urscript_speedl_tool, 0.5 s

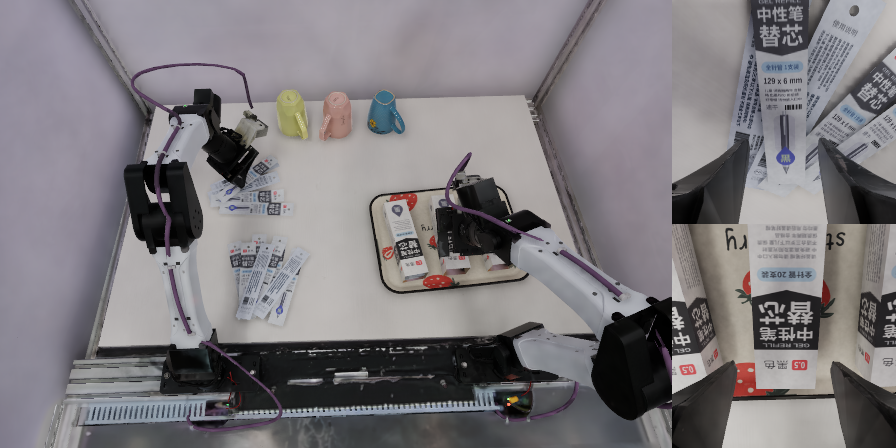R 259 820 368, -3 88 48, 100 0 8, 72. L -268 865 583, 27 94 20, 71 -5 -70, 50. Camera 907, -1 89 46, 100 1 0

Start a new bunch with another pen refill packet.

speedl(in_tool([0.000, 0.001, 0.000, 0.00, 0.00, 0.00]), a=5) # right
rq_move(32) # right
speedl(in_tool([0.020, -0.007, 0.014, 0.00, 0.00, 0.00]), a=5) # left
rq_move(101) # left
